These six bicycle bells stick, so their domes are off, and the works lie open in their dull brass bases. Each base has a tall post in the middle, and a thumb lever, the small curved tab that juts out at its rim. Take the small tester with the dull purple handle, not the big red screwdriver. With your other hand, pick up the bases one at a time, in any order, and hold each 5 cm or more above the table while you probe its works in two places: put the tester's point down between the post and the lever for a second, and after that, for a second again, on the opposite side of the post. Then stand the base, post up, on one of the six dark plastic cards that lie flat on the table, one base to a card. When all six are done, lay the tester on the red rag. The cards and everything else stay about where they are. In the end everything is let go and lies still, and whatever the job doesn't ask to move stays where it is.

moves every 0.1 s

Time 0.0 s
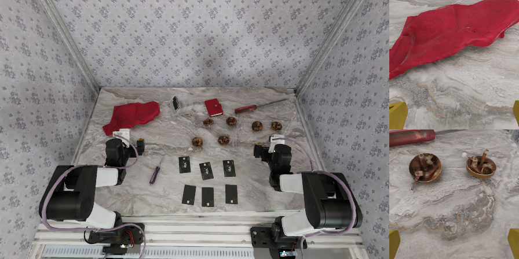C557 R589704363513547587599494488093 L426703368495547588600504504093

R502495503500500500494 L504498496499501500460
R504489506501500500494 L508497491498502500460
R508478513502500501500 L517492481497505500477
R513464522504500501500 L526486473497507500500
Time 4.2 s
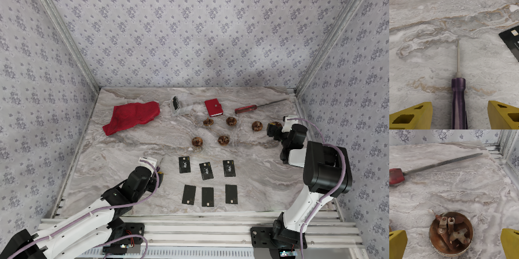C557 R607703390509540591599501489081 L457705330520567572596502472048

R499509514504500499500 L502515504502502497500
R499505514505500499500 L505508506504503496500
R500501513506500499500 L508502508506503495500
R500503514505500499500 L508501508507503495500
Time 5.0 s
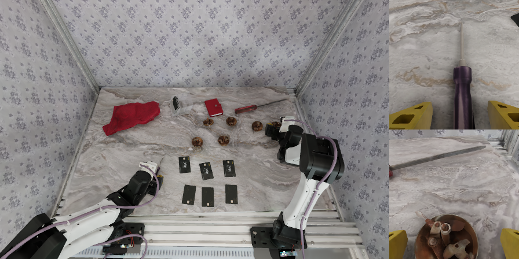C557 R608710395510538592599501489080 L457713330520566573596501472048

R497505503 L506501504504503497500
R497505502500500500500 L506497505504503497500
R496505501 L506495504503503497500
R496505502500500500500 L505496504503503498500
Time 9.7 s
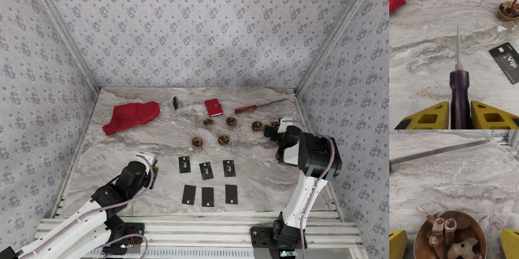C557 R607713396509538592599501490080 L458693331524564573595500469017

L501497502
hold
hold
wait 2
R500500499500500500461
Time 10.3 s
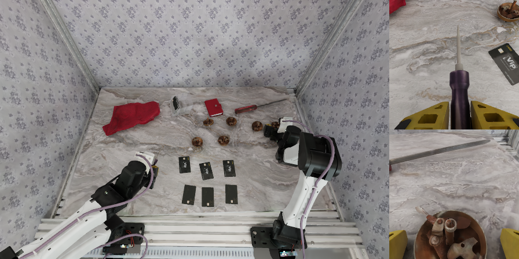C557 R607713396509538592599501490071 L458692331524564573595500469017

R500500499500500500461
R500500499500500500480
R500500499500500500489
R500501499500500500489
R500501499500500500489
R500496499 L502498501500499498490
R500492499501500500490 L504496501498498496490
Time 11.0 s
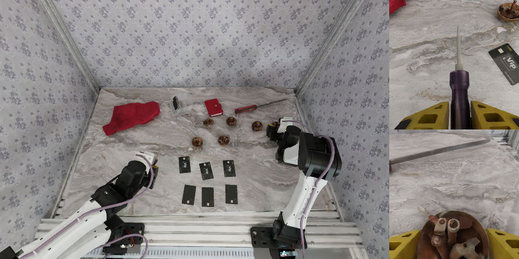C557 R607713396509538592599501490053 L458692331524564573595500469017

R497480498503499500490 L508493502494497492490
R494469496504498499490 L512490503490495489490
R487457493504495499490 L513490501486494486490
R481445492505492499490 L513494498483493485490
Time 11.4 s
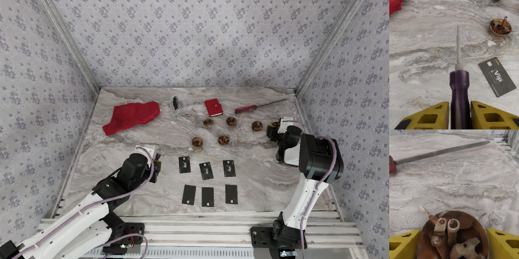C557 R606709394508539592600501490053 L462687335528565571595489473017

R481444494506492498490 L509500495483494487490
R473453490505488499490 L509501493482494488490
R465465484502484499490 L510500493480494488490
R463474481499483499490 L510500493481494488490
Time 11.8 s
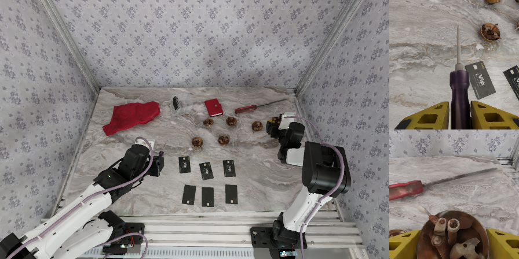C557 R601697392503534594600501497053 L466684336533569564595475479017

R459478480500481498490 L510500493481493488490
R456479479501479498490 L509502492480493489490
R454485477501479498490 L508502492480493489490
R452487476501478498490 L508500493480492489490
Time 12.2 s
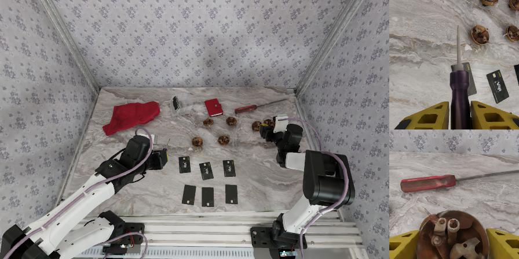C557 R588694386486536592599502514053 L470680337538573556591460490017

R452486476502477498490 L508500492480492489490
R452486476502477498490 L509500492479493490490
R452485475503477498490 L509501492479493490490
R451486474503477498490 L508501491478492490490
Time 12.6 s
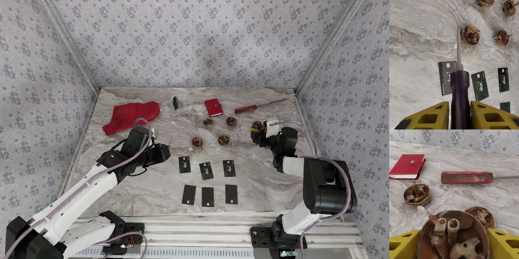C557 R574694379469537587594501533053 L474677339543576549586449502017

R452487473503477498490 L508501490478492490490
R453488473503477498490 L508501491478492490490
R453488472503477499490 L508501491478492490490
R454488472502478499490 L507501491478492491490
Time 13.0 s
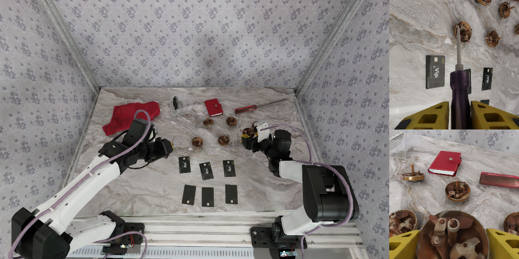C557 R562693374455538581588501548053 L476674340548577542580442515017

R453489471502477499490 L507501491477492491490
R454489471502477499490 L507500491477492491490
R455490470502478499490 L507501491477492491490
R455492469502478499490 L507501490476492492490
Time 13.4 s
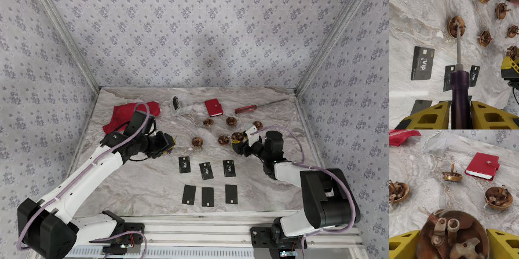C557 R547693366439538569575501566053 L480671342553578534572437531017

R455491468502477500490 L507500490476492492490
R456491469502478500490 L507500490476492492490
R457491469502478500490 L506500490476492492490
R457489469502478500490 L506501489475492492490
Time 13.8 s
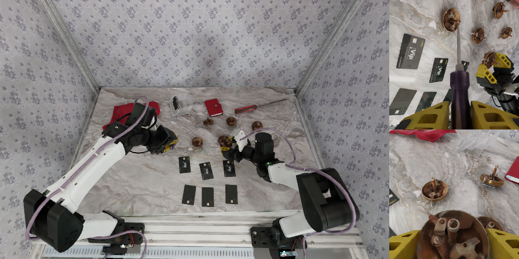C557 R533694358427540556561501579053 L482667344558577527563437545017

R457488470503478500490 L506501490475492492490
R457487472503478501490 L506500490474492492490
R456485474503477501490 L506499491473492492490
R460485478503479502490 L506499490474493493490
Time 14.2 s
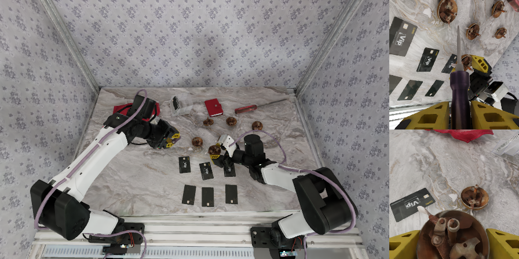C557 R520693350418540541545501589053 L485664347563575520553440559017

R462489479502480501490 L507499490472492492490
R464495477501481501490 L508498490469490491490
R474496482501485501490 L508496492467489490490
R485494489501489501490 L507495493465489489490
